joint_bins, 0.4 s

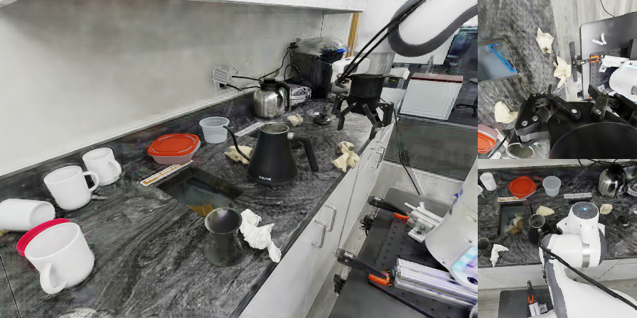R joints 10 -41 -32 -166 -25 127 -81, 296 -97 120, 0 1 -100, -99 17 1, 88. Camera 143 576 401, 58 -65 -50, -76 -65 -4

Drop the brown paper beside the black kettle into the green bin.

133 136 112 129 119 138 116 255
